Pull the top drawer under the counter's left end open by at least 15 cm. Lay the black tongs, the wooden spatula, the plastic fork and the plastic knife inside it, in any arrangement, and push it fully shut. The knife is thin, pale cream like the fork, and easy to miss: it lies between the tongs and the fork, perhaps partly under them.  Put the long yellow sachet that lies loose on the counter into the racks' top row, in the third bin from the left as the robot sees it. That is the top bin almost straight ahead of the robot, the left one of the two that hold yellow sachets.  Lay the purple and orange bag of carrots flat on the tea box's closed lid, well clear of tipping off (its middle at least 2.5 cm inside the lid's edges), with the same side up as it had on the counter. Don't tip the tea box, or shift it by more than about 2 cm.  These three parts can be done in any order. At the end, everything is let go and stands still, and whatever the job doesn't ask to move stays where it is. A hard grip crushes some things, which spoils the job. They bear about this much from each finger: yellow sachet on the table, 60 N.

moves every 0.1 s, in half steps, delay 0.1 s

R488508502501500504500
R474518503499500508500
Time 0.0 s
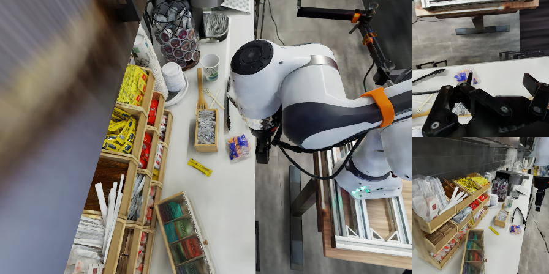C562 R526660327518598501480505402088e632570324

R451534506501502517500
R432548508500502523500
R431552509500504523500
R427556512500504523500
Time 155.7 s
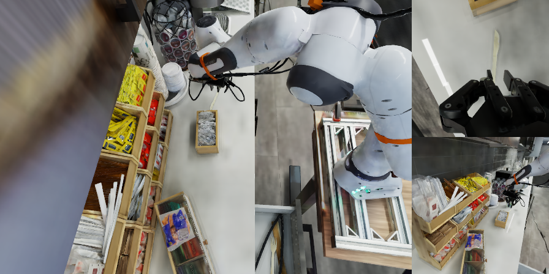C562 R485718426500600500406500534028e553594346

R503496498
R505496496
R505496496
R505496496
R505496496
R505496496
R505496496
R505496496
R505498496
R505500496
R505500496
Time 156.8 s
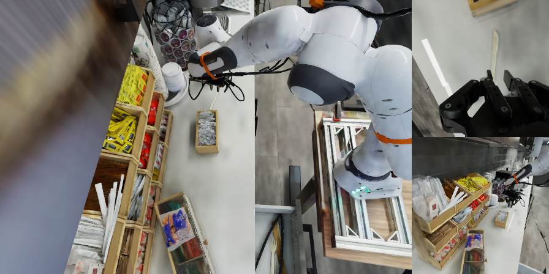C562 R485717425500600500406500534028e553594346

hold
hold
hold
hold
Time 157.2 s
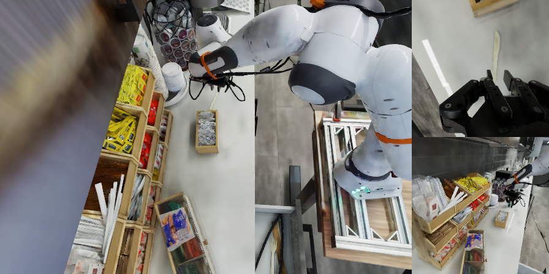C562 R485717425500600500406500534028e553594346

hold
R492524503
R487544506
R485546507
R486556514
R485558520
R482556522
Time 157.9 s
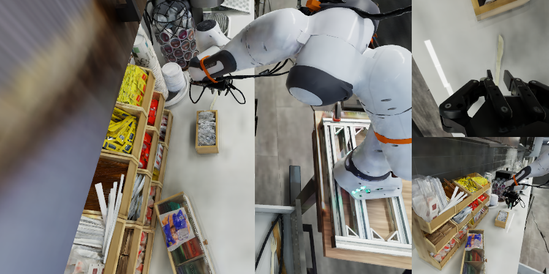C562 R486721423502600498406502533028e552595346

R480544523
R479540525
R477536523504502505500
R477536523504502505500
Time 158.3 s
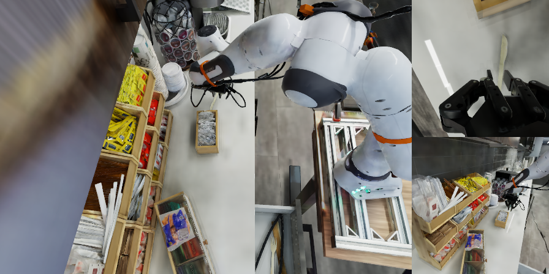C562 R486726423502600498406503533028e550597347

R477530523504502505500
R480530523504502505500
R480528523504502505500
R479528522504502505500
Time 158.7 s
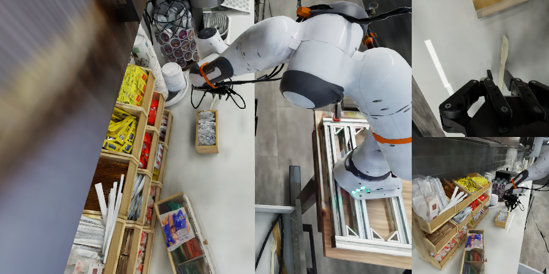C562 R486728423502600498406503533028e549598347

R479526522504502505500
R477524523504502505500
R477524523504502505500
R477524523504502505500
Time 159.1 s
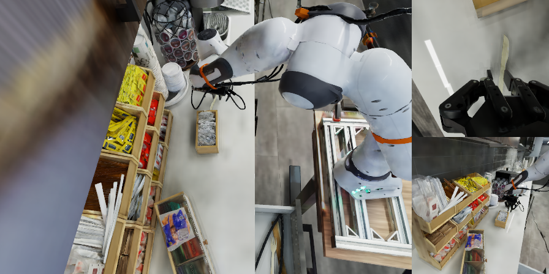C562 R486729423502600498406503533028e549599347

R480524523504502505500
R480522523504502505500
R480522523504502505500
R479522522504502505500
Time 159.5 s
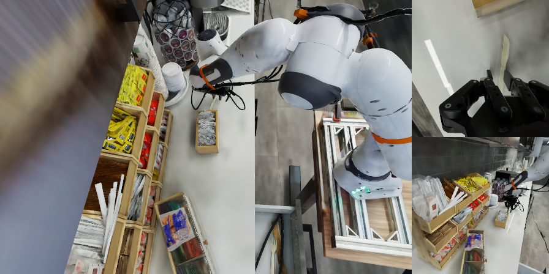C562 R486730423503600498406503534028e548599347

R479520522504502505500
R484520518
R488514514
R493508508
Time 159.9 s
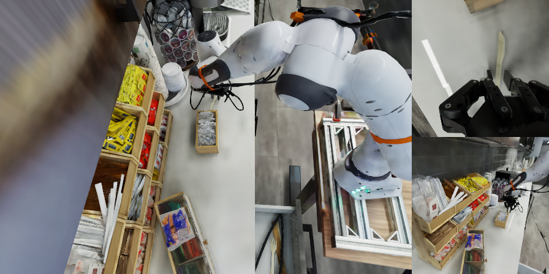C562 R484732425501600500406501534028e547601348

R498506504
R502504499
R503504498
R503504498
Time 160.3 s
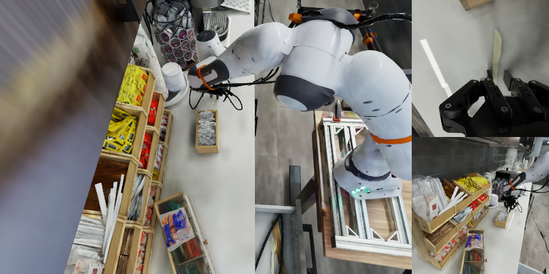C562 R483732426500600500406500534027e547602348

R503504498
R503504498500500500494
R503502498500500500494
R505502496500500500490
R506502495499500498495
R506502495499500498490
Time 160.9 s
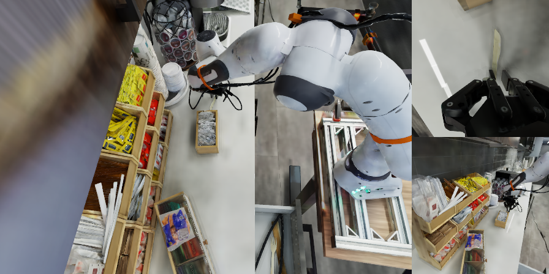C562 R483732426500600500406500534018e547602348

R505502493499500498494
R505502493499500498488
R506502495499500498493
R506502495499500498491
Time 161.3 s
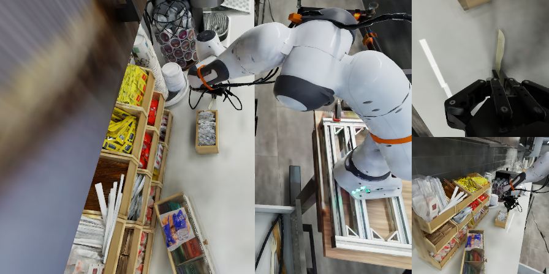C562 R483732426500600500406500534009e547602348

R506502495499500498492
R506502495499500498492
R508502497499500498492
R508496497
R508488497
R508480497
R508470497
R506454495
R506438495
R506416495
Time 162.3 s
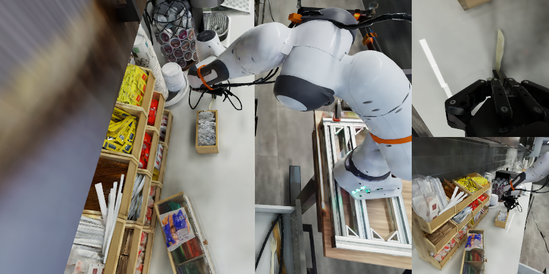C562 R483732426500600500406499534008e547602348

R508396494
R509384493
R510378490
R511404488
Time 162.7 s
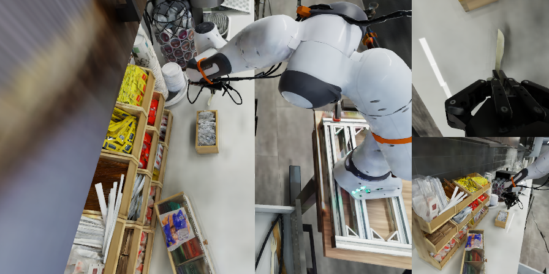C562 R482722427499600501406499533008e549598347

R513432487
R516456488
R517472489
R514478489
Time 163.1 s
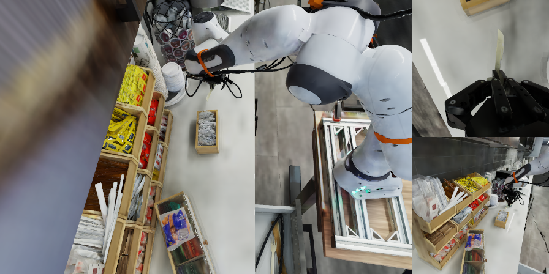C562 R482715427499600500406499533008e553594346

R509482493
R506488495
R503492498
hold
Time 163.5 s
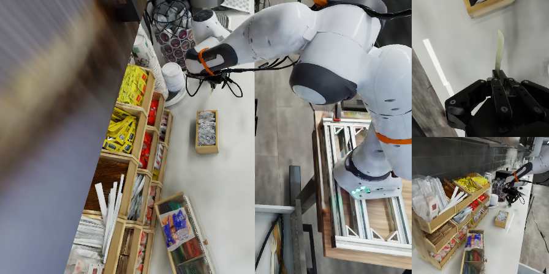C562 R484712426500600500406500534008e554593345

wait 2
R497502502
R497502502
R497502502
R497502502
R497502502
R497502502
R497502502
R497502502
R497502502
R497502502
R497502502
R497502502
R497502502
R497502502
R501500492
R504500482
R512496454500498500492
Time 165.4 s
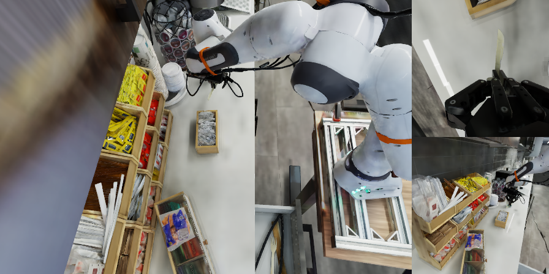C562 R484712425500600500406500534008e554592345

R524492427
R532488418501498502492
R538480406
R544476401
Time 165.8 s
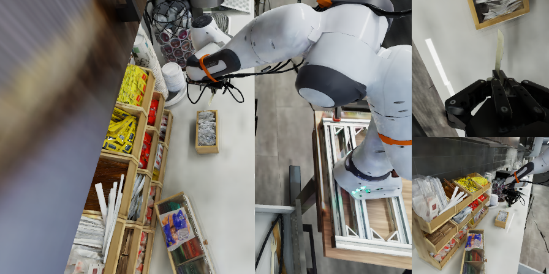C562 R484713417502600500405502532008e556590341

R548474396499500506492
R542478418
R542478418498500507492
R544480417
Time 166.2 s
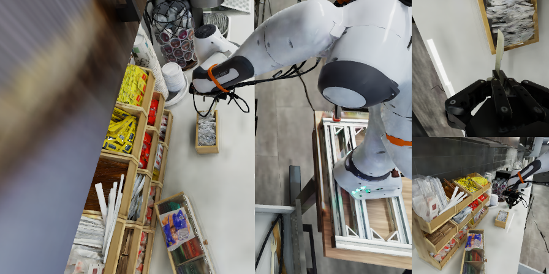C562 R488710405502600500405502531008e563583336

R546480407
R539482421
R537482415498500507492
R540480412498500507492
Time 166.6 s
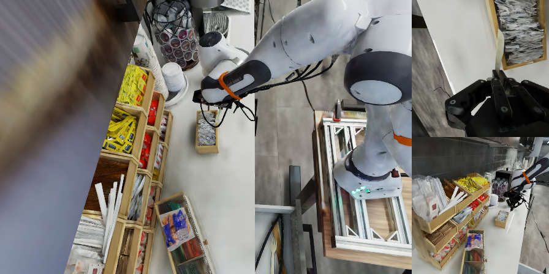C562 R492709394503600501405502530008e570578334

R542480405498500507492
R536484420498500507492
R537484415496500508492
R537484412495500507492
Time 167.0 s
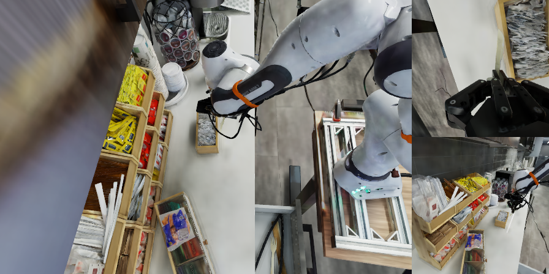C562 R495707383503600502404502529008e578574333

R540482402495500507492
R532484418496500508492
R533484415496500508492
R535486409496500508492
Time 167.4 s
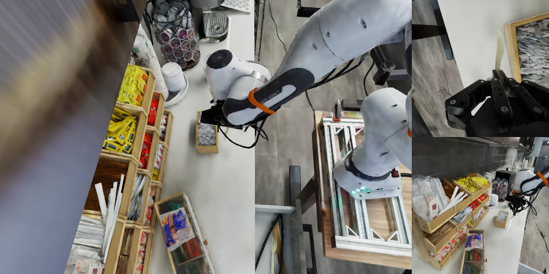C562 R499706372503600502404503528008e586571335

R536488397495500507492
R530490412493500508492
R530490410493500508492
R532490408493500508492
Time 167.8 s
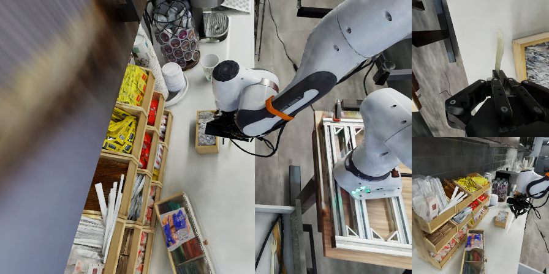C562 R503705361503600502404503527008e594569336

R534490399495500507492
R530492415495500507492
R530492412495498507492
R533494410495498507492
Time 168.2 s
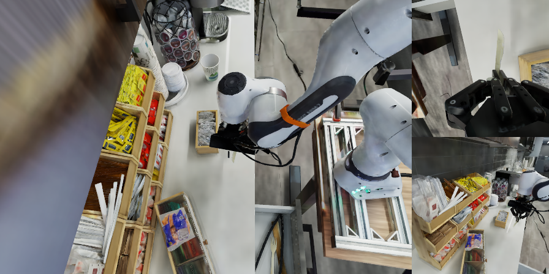C562 R506704350503600502404502526008e599568337

R536496400495498507492
R531496417495500507492
R533496415495500507492
R533498413495500507492
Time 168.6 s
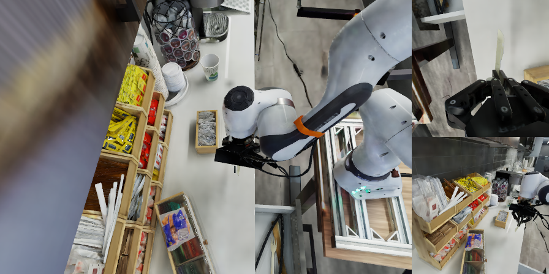C562 R510704338503600502403502525008e603568338

R537498402497498505492
R531498420497498505492
R532500418497500505492
R533502415497500505492
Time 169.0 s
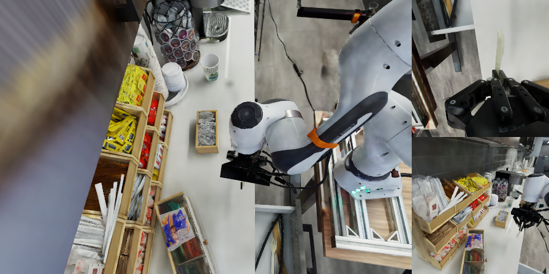C562 R513704327503600502403502523008e605568337

R535504406495500507492
R530504422495500507492
R533504420494500505492e521498491
R535506416495500504492e518498488
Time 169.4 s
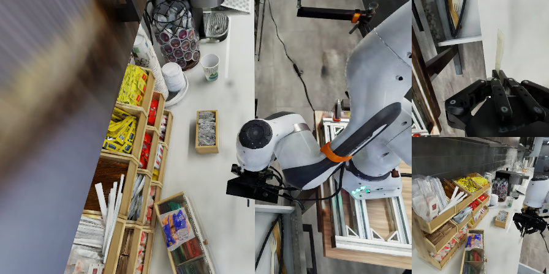C562 R516705316502600502402501522008e606567336

R538506406495500504492
R531506427495502504492
R532508424492502503492
R532510418492502503492
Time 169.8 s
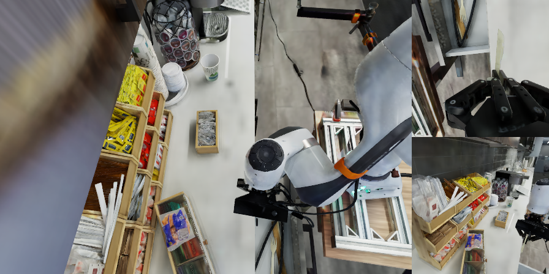C562 R520706304501600503402501520008e606567333

R535514406494502502492
R530514422494502502492
R531516420
R529518418
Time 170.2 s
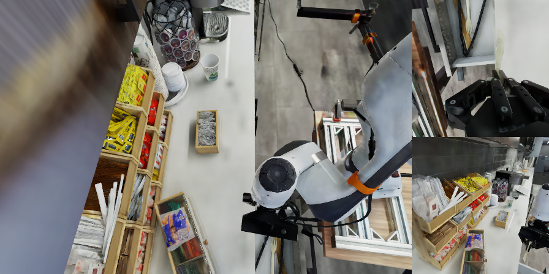C562 R524706293500600502402500519008e606567332

R534518407496502501492
R527516425
R526516420
R523516416494502499492
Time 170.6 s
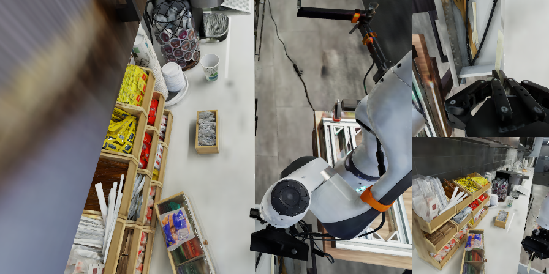C562 R528708282500600502402500518008e604567328

R524516405
R519514421
R518526422497500500492
R518538422
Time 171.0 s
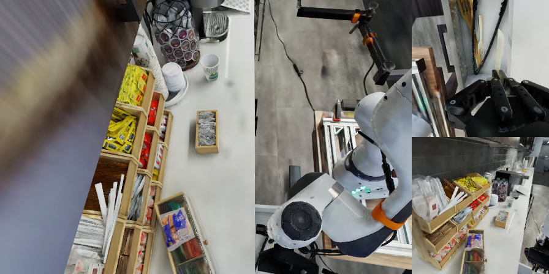C562 R532709271500600502401500517008e602568324

R519546421
R517566428
R513584439
R508574458
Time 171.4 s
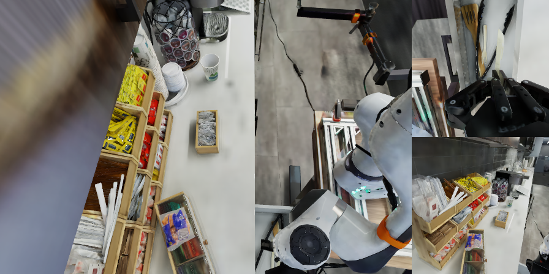C562 R534715262499600502401499516008e596569318

R502582473
R498588481
R498572484
R497580487
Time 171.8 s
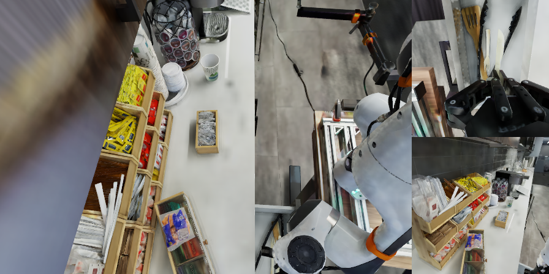C562 R535727259500600502401500516008e588573309

R494588487
R496574488
R495582491
R494588492
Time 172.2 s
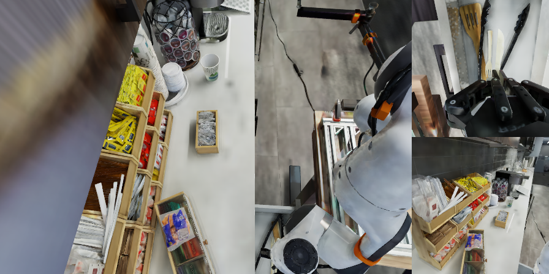C562 R535738258501600501401501517008e580578301

R493574491
R492578493
R492580496
R492560496
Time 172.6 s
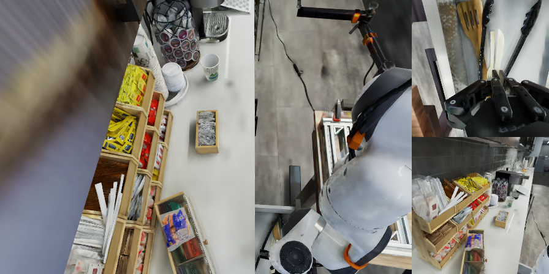C562 R536748258502600501401501517008e573585295

R493562498
R493556498
R493552498
R496548501
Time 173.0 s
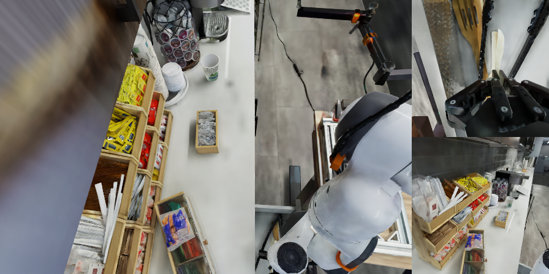C562 R536757258502600501401502517008e567591289

R494542502
R494534502
R494526502
R496520501
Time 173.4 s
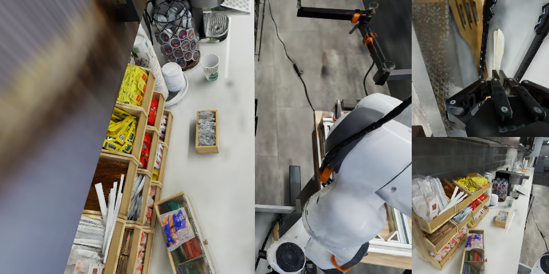C562 R536763258502600501401502517008e564596286

R496518501
R497518502
R497520502
R497516502
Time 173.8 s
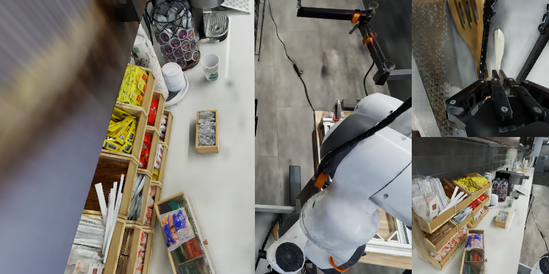C562 R536766258502600501401502517008e563598285

R497510502
R496504501
R496500501
R493500501
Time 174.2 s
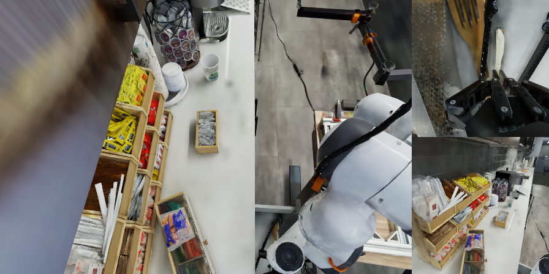C562 R536768259502600501401502517008e562600284

R494500502
R497500502
hold
hold
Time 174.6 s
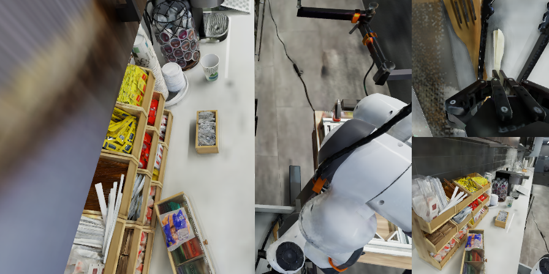C562 R535768258500600500402500518008e562600283

R502498503
R502498503
R502498503
R502498503
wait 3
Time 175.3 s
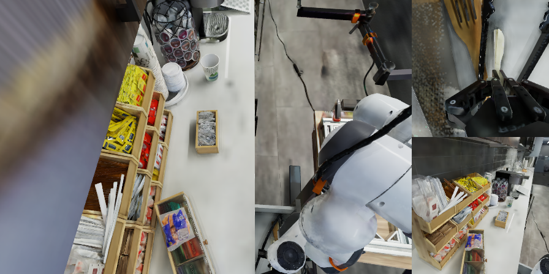C562 R536768259500600500402500518008e562600283

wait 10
R500496500500500500514
R500496500500500500514
R500496500500500500514
R501496502500500500505
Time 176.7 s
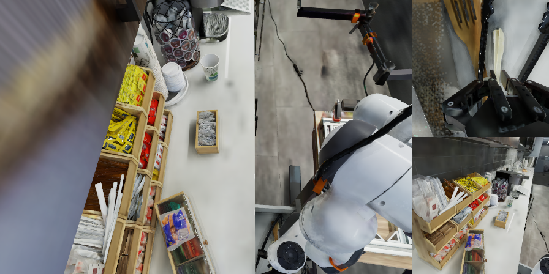C562 R536767259500600500402500518020e563600283

R502480503
R505464506
R506440508
R507422509
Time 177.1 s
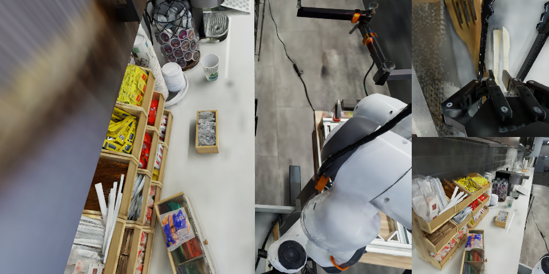C562 R536765259499600500402499518022e564598285

R509404511
R507390512
R507374512
R507364512e598402588
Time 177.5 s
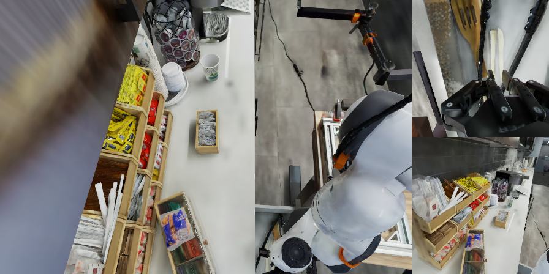C562 R536753259499600499402499518022e571588291

R520370502503492498478e603414582
R531380491506484498478
R547414476509470495482
R555444467512458496491
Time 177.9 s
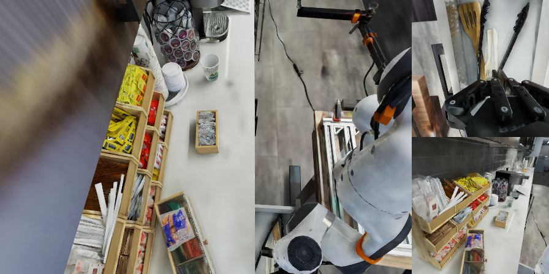C562 R537735259498600501401498515005e582577301

R557472460516450498500
R558490457517448499500
R555498451519446498500
R553500445519446498500
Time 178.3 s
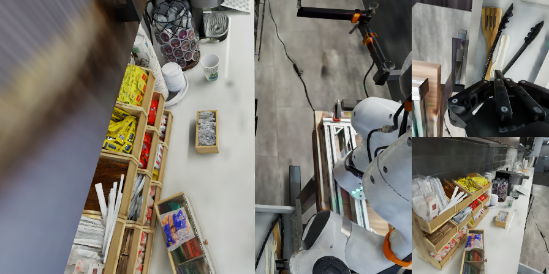C562 R546730253498600507400498492000e590573304

R550498437519446498500
R550500435519446498500
R549504433519446498500
R549508433520444497500
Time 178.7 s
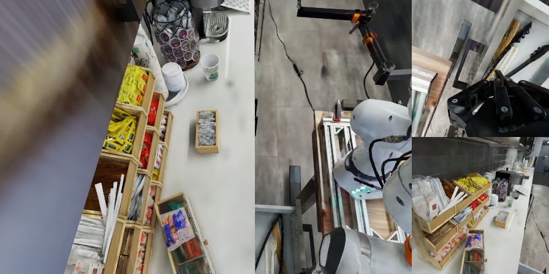C562 R554729246494599513406499466000e592574301

R544518437520444497500
R543524438522444498500
R538534445522446498500
R534542450522446498500
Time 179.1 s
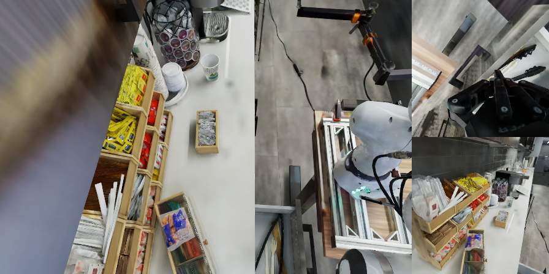C562 R562729239489598519418502443000e594575297

R528554458520444497500
R523562461522444495500
R516574469523444497500
R512582473523446497500
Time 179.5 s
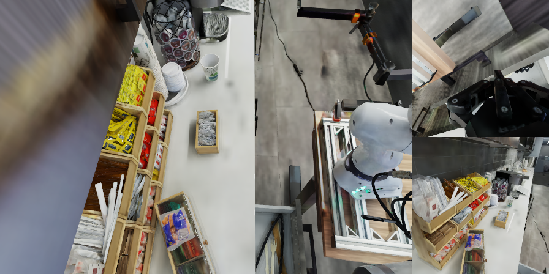C562 R566734236483596523436507424000e594579290

R507588477522446498500
R505594478522446498500
R503596478522444498500
R501600479522444498500
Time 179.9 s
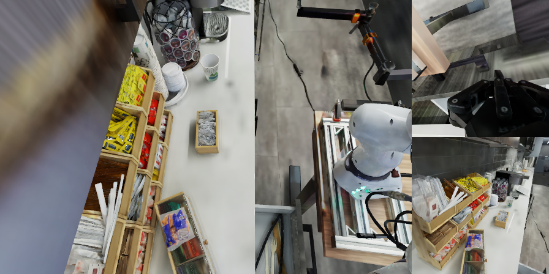C562 R567744235476593527458515411000e592585281

R500606477519450498500
R500614477513458497500
R500620477510472497500
R498626478506482498500
